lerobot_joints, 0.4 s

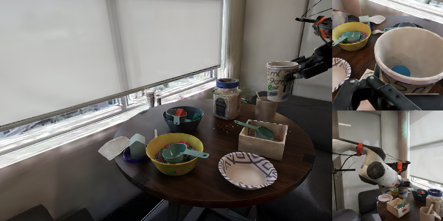R joints 2 -32 -25 -145 61 137 83, 505 -88 232, 73 53 -43, 58 -81 -1, 80. Camera 300 616 401, 68 -62 -38, -69 -72 -7
{"j1.pos": 1.9, "j2.pos": -32.5, "j3.pos": -25.2, "j4.pos": -144.9, "j5.pos": 61.4, "j6.pos": 136.6, "j7.pos": 82.7, "grip.pos": 90}

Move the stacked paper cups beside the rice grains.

{"j1.pos": -0.6, "j2.pos": -34.1, "j3.pos": -31.6, "j4.pos": -147.2, "j5.pos": 58.0, "j6.pos": 131.1, "j7.pos": 77.6, "grip.pos": 90}
